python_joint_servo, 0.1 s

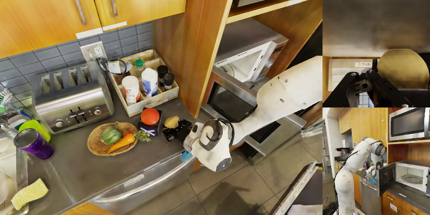R joints -29 38 45 -128 -151 127 143, 658 147 25, 91 -8 -41, 9 100 2, 61. Camera 337 463 769, 46 -38 -81, -64 -77 0
arm.servo_j([-0.500, 0.658, 0.786, -2.231, -2.639, 2.213, 2.503])
arm.gripper.move(0.061)

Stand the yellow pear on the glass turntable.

arm.servo_j([-0.502, 0.653, 0.785, -2.238, -2.635, 2.210, 2.506])
arm.gripper.move(0.022)
